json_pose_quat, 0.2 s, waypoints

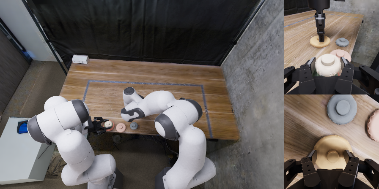R 445 86 36, -1 -1 -100, -50 87 0, 58. L 335 252 70, 37 -83 -42, -91 -42 3, 50. Camera -87 7 1215, 52 0 -86, 4 -100 2
{"right": {"position": [0.445, 0.086, 0.036], "rotation": [0.008, 0.259, -0.966, 0.004], "gripper": 0.058}, "left": {"position": [0.335, 0.252, 0.070], "rotation": [0.303, 0.712, -0.448, 0.447], "gripper": 0.050}}

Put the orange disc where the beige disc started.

{"right": {"position": [0.450, 0.094, 0.037], "rotation": [0.002, 0.259, -0.966, 0.000]}, "left": {"position": [0.344, 0.259, 0.063], "rotation": [0.292, 0.708, -0.451, 0.458], "gripper": 0.010}}
